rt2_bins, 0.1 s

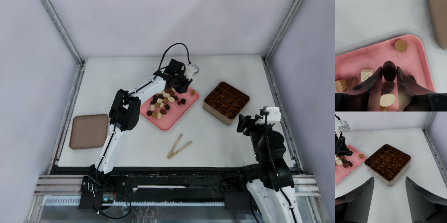R 211 -301 253, 99 -3 -10, -3 -100 -4, 54. L 488 -67 63, 39 -58 -71, -84 -55 -2, 25. Camera -171 -3 957, 50 3 -87, 0 -100 -3

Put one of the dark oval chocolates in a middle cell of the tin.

0 128 128 128 128 128 128 102 120 110 131 122 127 120 255
